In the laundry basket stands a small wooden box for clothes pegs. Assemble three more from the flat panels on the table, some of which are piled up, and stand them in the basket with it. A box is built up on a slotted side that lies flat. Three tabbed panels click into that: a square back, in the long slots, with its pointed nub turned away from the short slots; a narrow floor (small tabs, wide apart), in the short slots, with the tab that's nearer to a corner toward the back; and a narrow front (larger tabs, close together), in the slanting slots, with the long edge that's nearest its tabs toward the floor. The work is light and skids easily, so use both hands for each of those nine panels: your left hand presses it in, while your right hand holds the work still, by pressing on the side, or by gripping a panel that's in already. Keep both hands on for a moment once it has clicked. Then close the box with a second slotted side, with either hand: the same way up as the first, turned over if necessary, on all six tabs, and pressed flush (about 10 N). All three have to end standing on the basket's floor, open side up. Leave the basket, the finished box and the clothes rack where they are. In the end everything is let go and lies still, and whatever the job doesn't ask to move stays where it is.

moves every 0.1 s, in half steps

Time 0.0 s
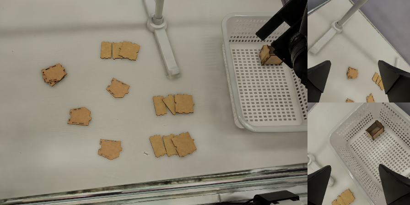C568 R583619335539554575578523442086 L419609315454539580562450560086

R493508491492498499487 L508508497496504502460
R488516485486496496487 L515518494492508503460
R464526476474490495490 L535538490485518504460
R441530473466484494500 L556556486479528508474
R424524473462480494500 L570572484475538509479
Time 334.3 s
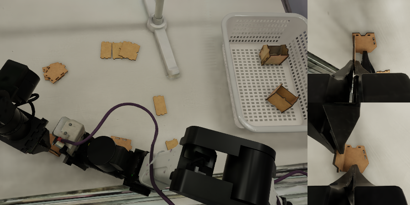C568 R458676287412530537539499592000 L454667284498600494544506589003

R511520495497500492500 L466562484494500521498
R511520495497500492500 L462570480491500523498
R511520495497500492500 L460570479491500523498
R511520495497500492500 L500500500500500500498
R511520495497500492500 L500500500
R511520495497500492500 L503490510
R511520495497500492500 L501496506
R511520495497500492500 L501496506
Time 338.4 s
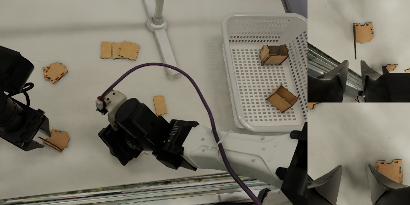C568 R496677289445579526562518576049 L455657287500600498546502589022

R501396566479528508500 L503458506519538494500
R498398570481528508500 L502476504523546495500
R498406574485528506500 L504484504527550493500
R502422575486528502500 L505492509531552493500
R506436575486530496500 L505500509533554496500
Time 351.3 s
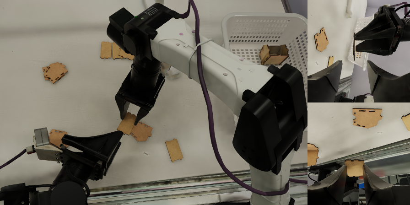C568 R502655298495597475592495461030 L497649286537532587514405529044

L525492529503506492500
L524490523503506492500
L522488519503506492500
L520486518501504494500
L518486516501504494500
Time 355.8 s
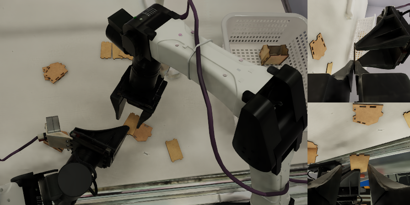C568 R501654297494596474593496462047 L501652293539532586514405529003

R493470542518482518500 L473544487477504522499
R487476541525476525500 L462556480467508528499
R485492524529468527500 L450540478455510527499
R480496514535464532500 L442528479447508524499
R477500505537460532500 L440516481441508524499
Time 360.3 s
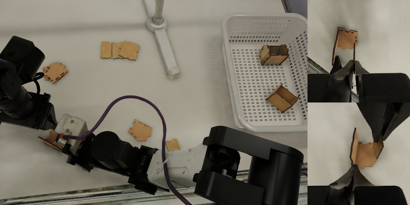C568 R461672284411535531534504594000 L457663297500600493519507598003

R488492539511512507500
R486490537511512507500
R486490537511512507500
R486490537511512507500
R490492533511510505500
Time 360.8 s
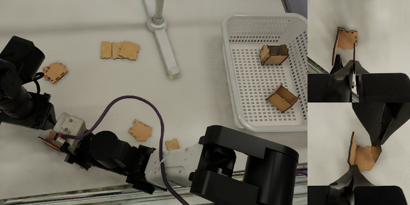C568 R460672286411532533536502593000 L457663297500600493519507598003

R495494526508508503500
R500494518506506503500
R501496510
hold
R502504498
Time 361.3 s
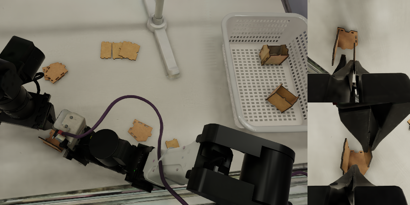C568 R459670289412529537539500592000 L457663297500600493519507598003

R502506496
R502506496
R502506496
R502506496
R502506496
R502504496
R502504496
R502504496
R500506498 L500500504
R498506500 L497502506502498500499
R498514502 L497508508504498502499
R495520506502498498500 L497510510506498503499
R495524508 L495514508506500505499
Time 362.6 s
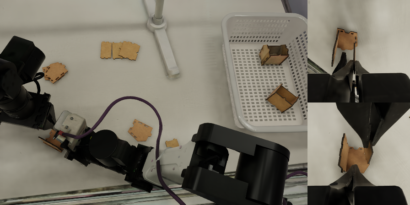C568 R459673289412531537539499592000 L457663297499600493518507598003

R493522507 L494518503504500504499
R489506505 L496516502
R490498503502498504500 L496514502
R494502501 L498512502
R496506502500498498500 L498510502
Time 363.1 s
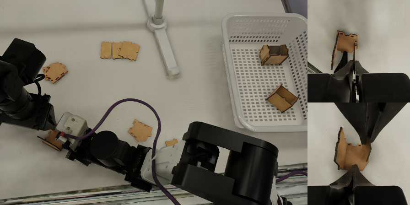C568 R459676290413530538539499592000 L456665297497600494518507598003

R498508500 L498508500
R500514500499498494500 L498506502
R504520498497498492500 L500506502
R504522498497498492500 L500506502
R506526497497498490500 L500504500
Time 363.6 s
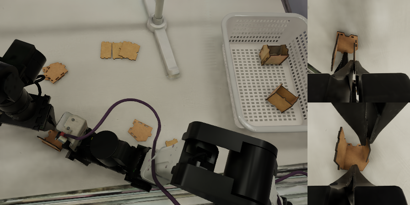C568 R459676290412530538539499592000 L456665297497600494518506598003

R506528497497498490500
R508530497497498490500
R508528497497498490500
R508528497497498490500
R508530497495498489500
R508528497495498489500
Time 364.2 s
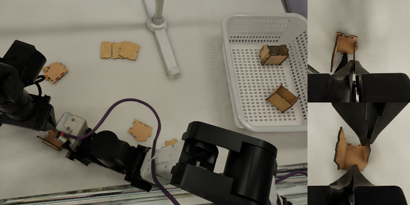C568 R459676290412530538539499592000 L456666297497600495518506598003

R508528497497498490500
R509528495497500490500
R509528495497500488500
R511528495497500490500
R511528495497500490500
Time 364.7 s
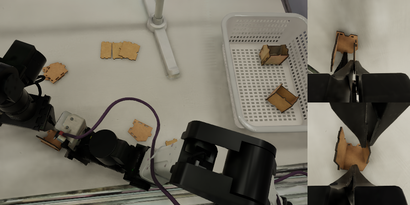C568 R459676290412530537539499592000 L456666297497600495518506598003

R513526495497500490500
R513526495497500490500
R511524495497500492500
R511524495497500492500
R511522495497500492500
R511522495497500492500
R511522495497500492500
R511522495497500492500
R511522495497500492500
R511522495497500492500
R511522495497500492500
R511522493497498492500
R511522493497498492500 L506500501499502494499
R511522495497500492500 L512498499498506484499
R511522495497500492500 L516498500495508469499
R511522495497500492500 L518498500493512457499
R511522495497500492500 L510498503493508457499
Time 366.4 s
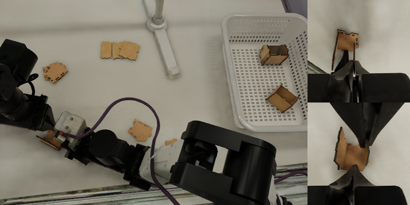C568 R459676290412530537539499592000 L456665297507599492518506598003

R511522495497500492500 L508500505495508459499
R511522495497500492500 L508504503494506465499
R511522495497500492500 L506508501493504471499
R511522495497500492500 L504510502495502477499
R511522495497500492500 L506508503496504481499
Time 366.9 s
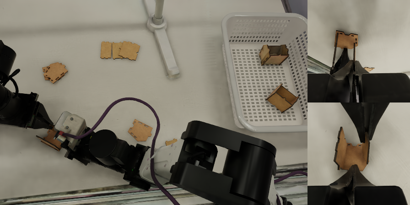C568 R459676290412530537539499592000 L454665297522597490518507598003

R511522493497500492500 L508506503498504486499
R511522493497498492500 L510504503499506490499
R511522493497500492500 L510502501499504492499
R511522493497500492500 L510502501499504492499
R511524495497500492500 L510502501499504492499
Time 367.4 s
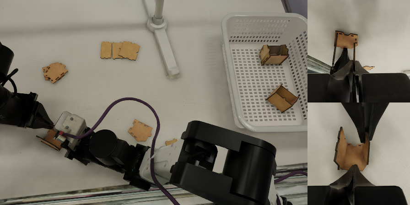C568 R459676290412530537539499592000 L454666297524596489519507598003

R511522495497500492500 L508504501499504494499
R511522495497498492500 L504502502
R511522493497498492500
R511522493497500492500
R511522495497500492500
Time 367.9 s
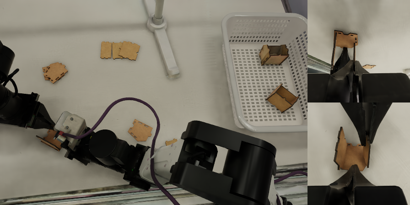C568 R459676290412530537539499592000 L455666297527596488521507598003

R511522495497500492500
R511522495497500492500
R511522495497500492500 L494502503501496506499
R511522495497500492500 L490504503500496514499
R511522495497500492500 L485504504503494525499
R511522495497500492500 L483504504504496535499
R511522495497500492500 L489500505508498539499
R511522495497500492500 L493498505510502539499
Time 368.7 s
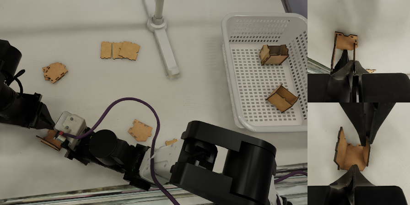C568 R459676290412530537539499592000 L455667297519598489520507598003

R511522493497500492500 L493498505508500533499
R511522493497498492500 L491498505507500525499
R511522493497498492500 L489498505504498519499
R511522493497498492500 L487498505504496515499
R511524495497500492500 L487498505504496515499
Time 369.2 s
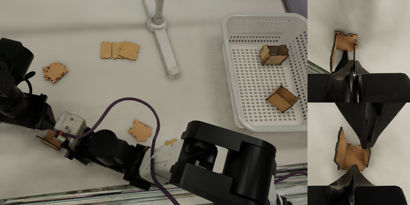C568 R459676290412530537539499592000 L456667297510599491522507597003

R511522495497500492500 L487498507505496513499
R511522495497500492500 L487498507505498513499
R511522495497500492500 L487498507503498512499
R511524495497500492500 L487498507503498510499
R511522495497500492500 L489498505503498508499
